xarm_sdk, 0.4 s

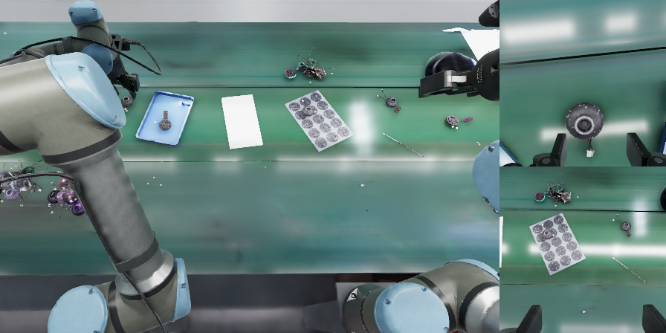R 375 -372 433, 49 1 -87, 2 -100 0, 88. L 688 414 50, -1 1 -100, -9 -100 0, 56. Camera -2 2 872, 45 -1 -89, -1 -100 1
right.set_servo_cartesian([374.6, -372.4, 432.6, -180.0, -29.1, 1.3])
right.set_gripper_position(850)
left.set_servo_cartesian([688.3, 413.5, 50.3, -179.7, 0.4, -5.0])
left.set_gripper_position(545)

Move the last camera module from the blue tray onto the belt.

left.set_servo_cartesian([642.5, 341.4, 45.7, -179.8, 0.4, -5.0])
left.set_gripper_position(546)
